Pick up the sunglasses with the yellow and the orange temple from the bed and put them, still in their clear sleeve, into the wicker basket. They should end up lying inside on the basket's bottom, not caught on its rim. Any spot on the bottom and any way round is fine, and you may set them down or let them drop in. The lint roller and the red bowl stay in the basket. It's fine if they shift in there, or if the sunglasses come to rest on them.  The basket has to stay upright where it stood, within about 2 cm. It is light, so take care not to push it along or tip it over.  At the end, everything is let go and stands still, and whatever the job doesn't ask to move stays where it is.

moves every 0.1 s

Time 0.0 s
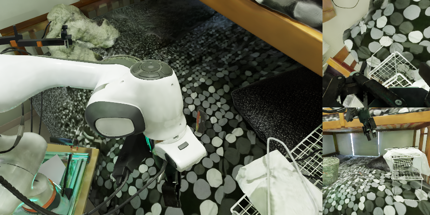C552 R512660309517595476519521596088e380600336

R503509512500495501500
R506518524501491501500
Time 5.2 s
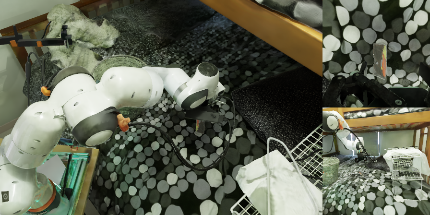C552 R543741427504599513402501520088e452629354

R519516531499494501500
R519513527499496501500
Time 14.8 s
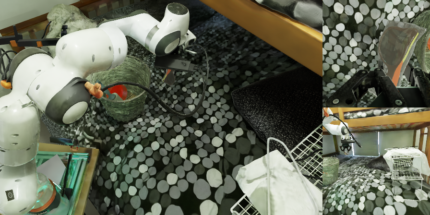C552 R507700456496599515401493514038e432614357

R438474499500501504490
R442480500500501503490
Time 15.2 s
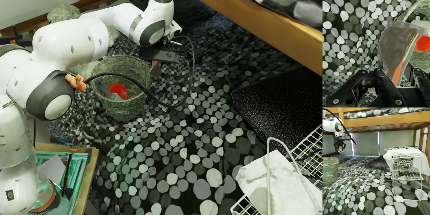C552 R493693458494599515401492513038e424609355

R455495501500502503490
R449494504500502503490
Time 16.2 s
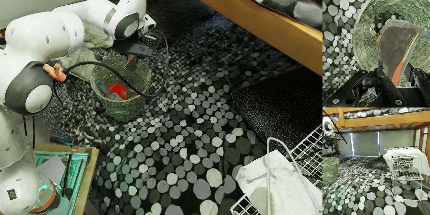C552 R468691464490598514401488512038e413605353

R477509504501503501490
R479508503502503500490
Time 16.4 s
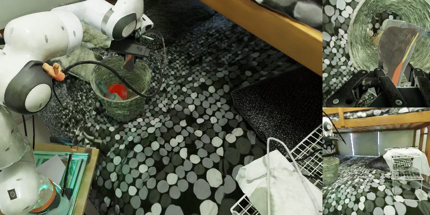C552 R465692465489598514401488512038e412605353

R482507503502503500490
R483506502502503500490
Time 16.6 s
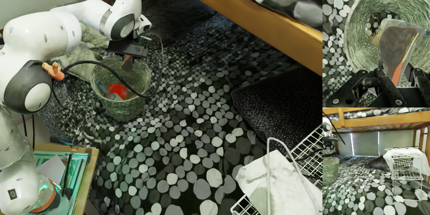C552 R463693466489598514401488512038e412605353

R484505501502503500490
R484505501
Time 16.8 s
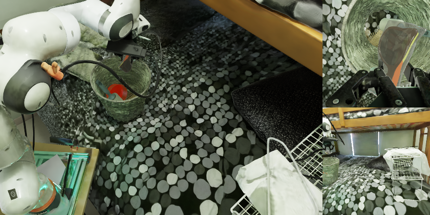C552 R462693466489598514402487512038e412605353

R484505501
R487505501
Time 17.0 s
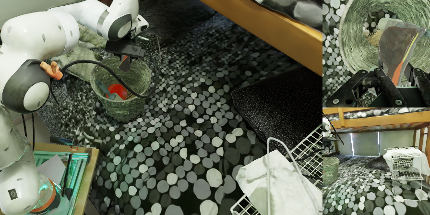C552 R460693467489598514402487512038e411604353

R490504500
R492504499
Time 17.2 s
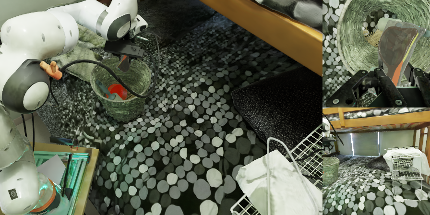C552 R460694467489598514402487512038e411604353

R493503499
R493503498
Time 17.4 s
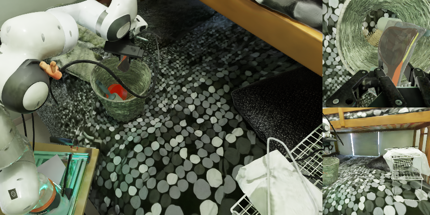C552 R459694467489598515402487513038e411604353

R494502498
R496501497
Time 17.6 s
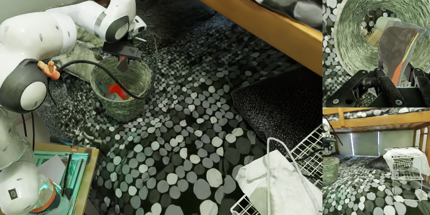C552 R458694467489598516402487514038e410604353

R499500498
hold
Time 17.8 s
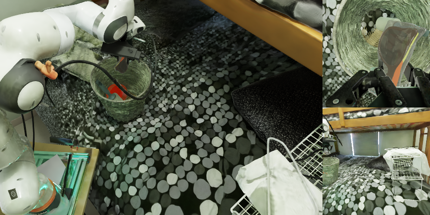C552 R458694466490598516402488514038e409604352

R502500500
R502500500
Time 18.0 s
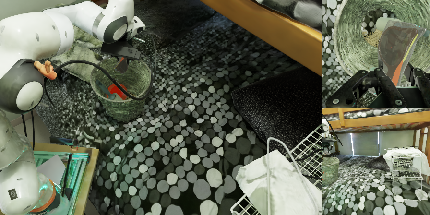C552 R458694466490598516402488514038e408603352

hold
hold
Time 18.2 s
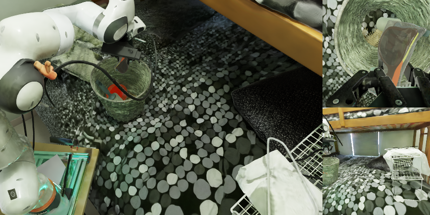C552 R458694466490598516402488515038e408603352

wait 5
R500516501
R500531501
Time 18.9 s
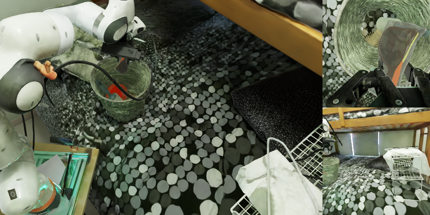C552 R458695466490598516402488515038e409604352

R500540501
R500548501
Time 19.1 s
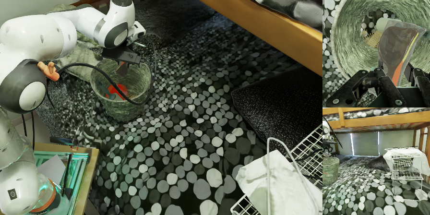C552 R458701466489598517402487515038e410604353

R501551501
R501548501
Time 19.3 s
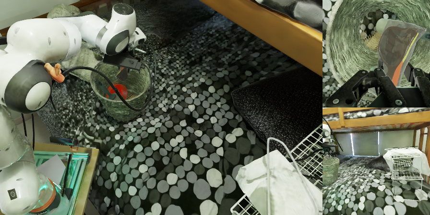C552 R457708466488598517402486516038e412605354

R502549501499497499490
R502548501499497499490
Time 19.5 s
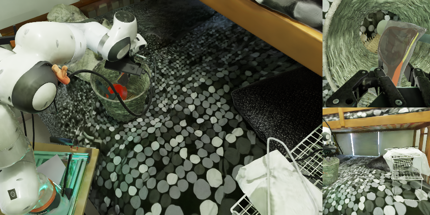C552 R457715466488598517402485515038e415606355

R502545502499497498490
R501534502499498498490
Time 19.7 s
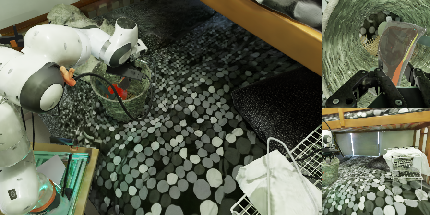C552 R457721465487598517402485515038e418607357

R501529502499498498490
R501525503
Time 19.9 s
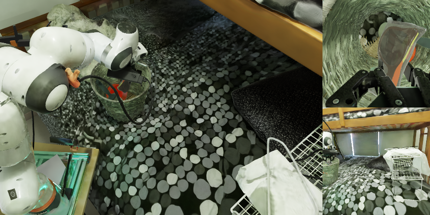C552 R457724465487598517402485514038e419608357

R502523502499499497490
R502522502498499498490
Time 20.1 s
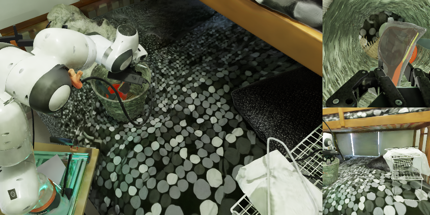C552 R457727466487598517402485514038e421609358

R502520501
R503518501
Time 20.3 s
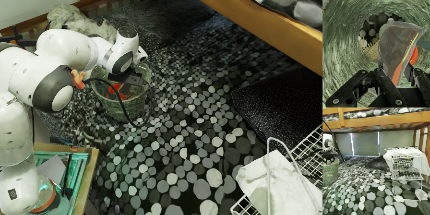C552 R457729466487598517402484513038e422610359

R503517502499500497490
R503517502499500497490
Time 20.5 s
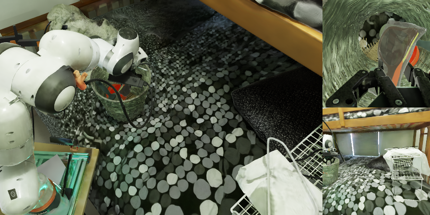C552 R457731466487598517402484513038e423610359

R503517501499500497490
R503515500498500497490
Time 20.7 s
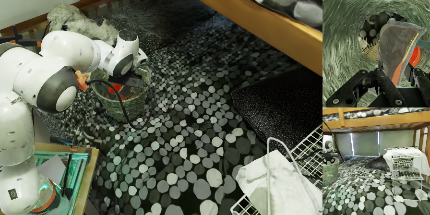C552 R457732466487598517402485513038e424611360

R503511500498500497490
R503508501498500498490
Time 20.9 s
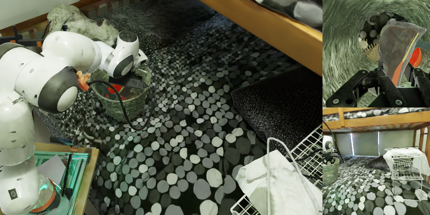C552 R457733466487598517402485514038e424611360

R503507501
R503506501
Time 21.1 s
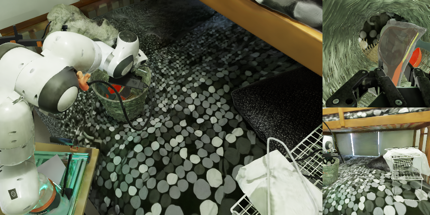C552 R457733466487598517402485514038e424611360

R503506501498500497490
R502505502
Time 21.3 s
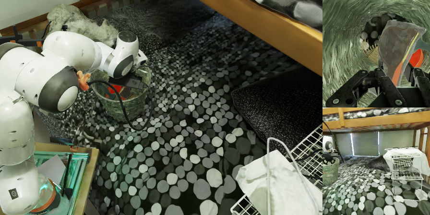C552 R457734465488598516402486514038e424611360

R501503502
R501501502
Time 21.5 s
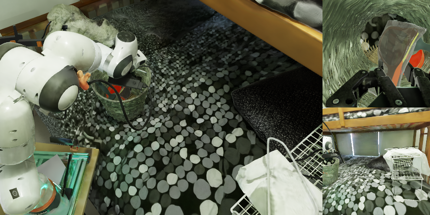C552 R457735466489598515402487514038e424612361

R502500502
R503499501
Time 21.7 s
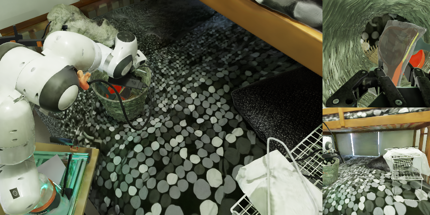C552 R457735466490598515402488514038e424612361

R502499501
hold
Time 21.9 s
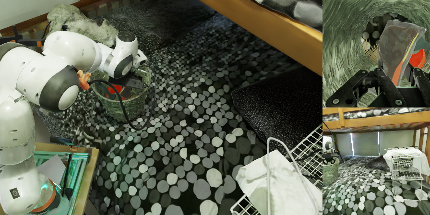C552 R458735466490598515402488514038e424612361

hold
R499500500500499501540
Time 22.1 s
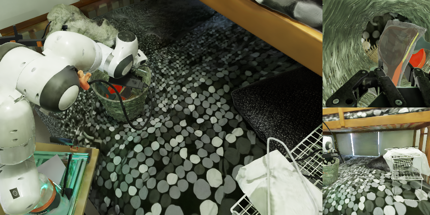C552 R458735466490598515402488514038e424612361

R499500500500499501540
R499500500500499501540
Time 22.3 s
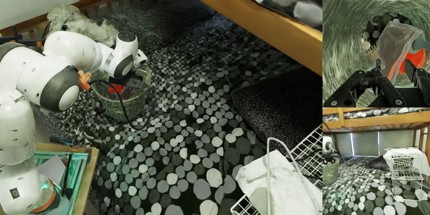C552 R458735466490598515402487514050e424612361

R499499499500499501540
R499499499500499501533
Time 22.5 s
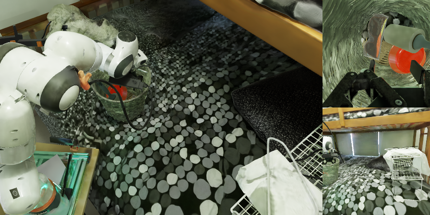C552 R458735466490598515402487514068e425612361

R499499499500499501524
R499499499500499501515
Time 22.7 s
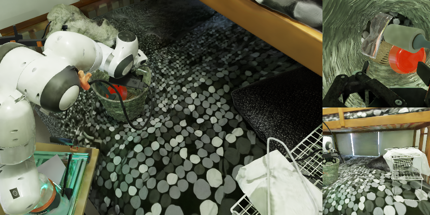C552 R458735466490598516402487514085e425612361

R499500499500499501505
R499500499
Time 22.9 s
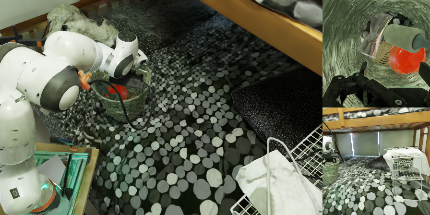C552 R458735466490598515402487513088e425612361

R499500499
hold
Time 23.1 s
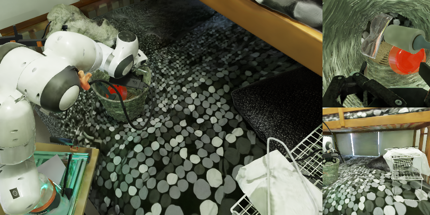C552 R458735466489598515402487513088e425612361

hold
R498499500
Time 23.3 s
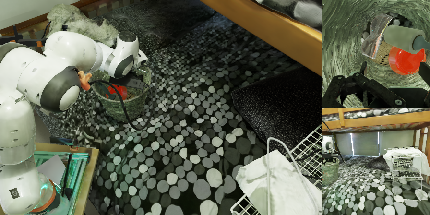C552 R458735466489598515402487513088e425612361

R498499500
hold
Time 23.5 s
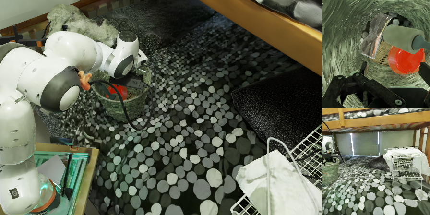C552 R458735466489598515402487513088e425612361

R501476497
R504452495
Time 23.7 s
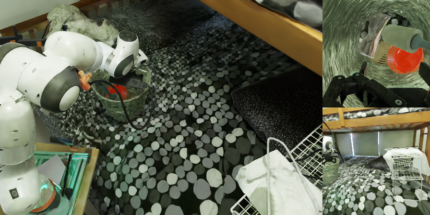C552 R458733466487598516402485513088e424611361

R506430492
R508415488
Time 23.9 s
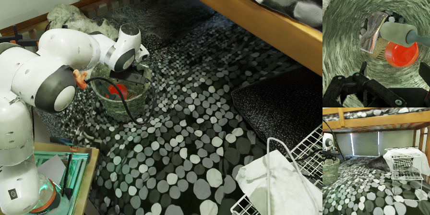C552 R459724467486598516402484513088e422609358

R507411485499501496500
R505412483499501496500
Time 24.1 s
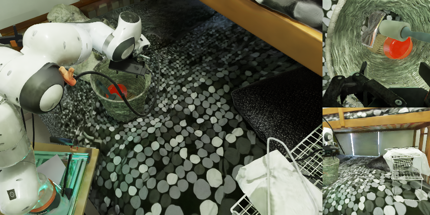C552 R460711466487598516402484513088e416606355

R503439485499501497500
R501466488
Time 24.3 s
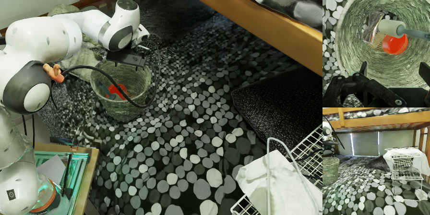C552 R460700464488598516402486513088e411604353

R501488491
R501500494
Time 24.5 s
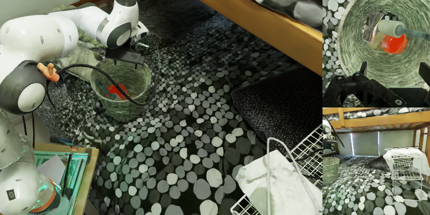C552 R460698464488598516402486513088e410604352

R501503495
R501502495
R501502496
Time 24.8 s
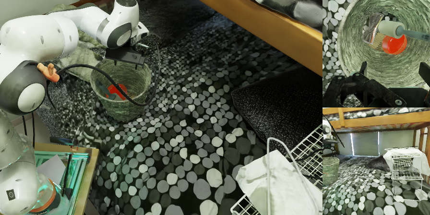C552 R460698463488598515402486513088e410604352

R501502497
R501501498
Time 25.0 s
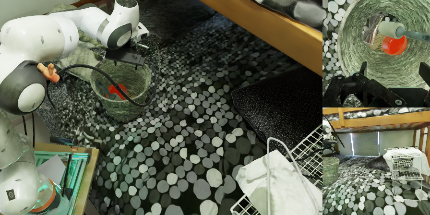C552 R460699463488598515402486513088e410604352

hold
hold
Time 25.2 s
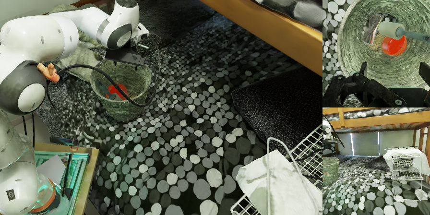C552 R460699463488598515402486513088e410604352

hold
hold
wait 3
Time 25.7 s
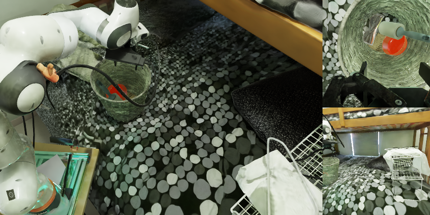C552 R460699463488598515402486514088e409604352

hold
hold
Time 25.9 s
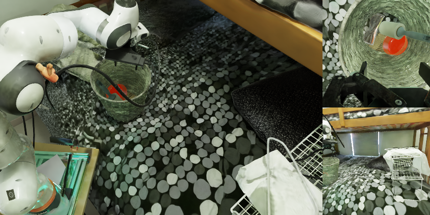C552 R461699462489598515402487514088e409603352

hold
hold
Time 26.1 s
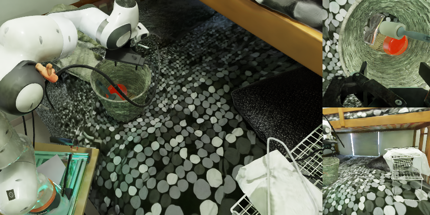C552 R461699462489598515402487514088e409603352

hold
hold
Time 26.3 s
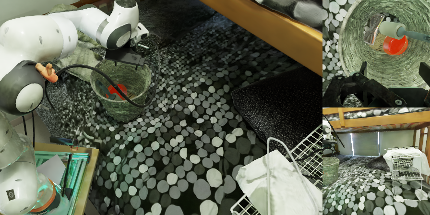C552 R461699462489598515402487514088e409603352

hold
hold
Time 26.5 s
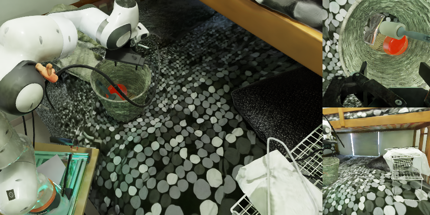C552 R461699462489598515402487514088e409603352

hold
hold
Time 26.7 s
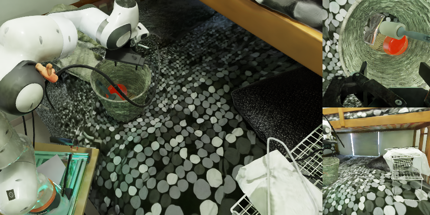C552 R461699462489598515402487514088e409603352

hold
hold
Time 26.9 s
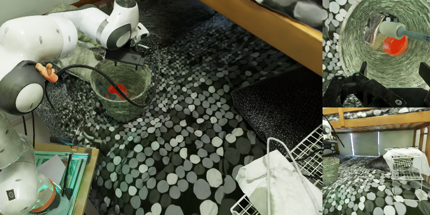C552 R461699462489598515402487514088e409603352

hold
hold
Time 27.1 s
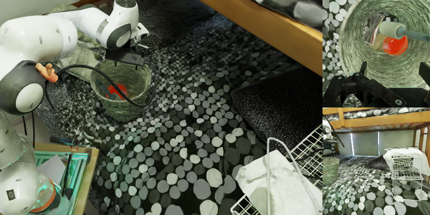C552 R461699462489598515402487514088e409603352

done
